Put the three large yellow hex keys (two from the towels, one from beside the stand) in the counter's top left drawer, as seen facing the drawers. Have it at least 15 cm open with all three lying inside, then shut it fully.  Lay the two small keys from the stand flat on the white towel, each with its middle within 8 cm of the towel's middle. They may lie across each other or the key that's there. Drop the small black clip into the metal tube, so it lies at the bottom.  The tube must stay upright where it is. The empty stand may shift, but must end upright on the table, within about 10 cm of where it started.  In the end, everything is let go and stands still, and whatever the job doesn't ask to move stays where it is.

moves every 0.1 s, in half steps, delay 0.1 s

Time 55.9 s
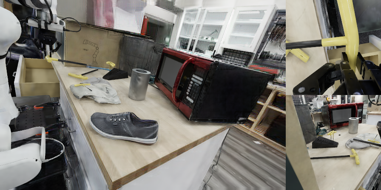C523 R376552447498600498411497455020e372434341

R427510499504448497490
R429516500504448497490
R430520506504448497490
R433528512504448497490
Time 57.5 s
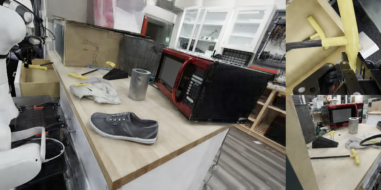C523 R342574457497600505492504400020e371432372

R478594568513466504490
R478596568513466504490
R482574553511476504490
R483576551511480504490
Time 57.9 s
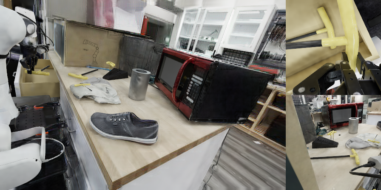C523 R340586464494600508510508401020e368435388

R483578551511480504490
R482586555511480504490
R484572545509484505490
R482580541509488505490
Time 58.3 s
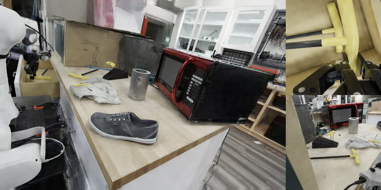C523 R339596470493599509520511403020e366441401

R482586539509490505490
R479594537509492505490
R480578531509494505490
R483564525507496505490
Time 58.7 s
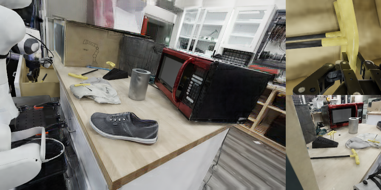C523 R338607473491599510524512404020e364449412

R489550520507496503490
R490530518507498503490
R492518515509498503490
R494508515509498503514
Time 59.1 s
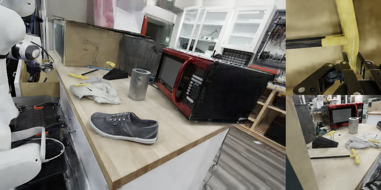C523 R337615474491599510525512404020e363455419

R496504513509498503509
R496504511509498503509
R495506509507498503500
R497508505507498503500
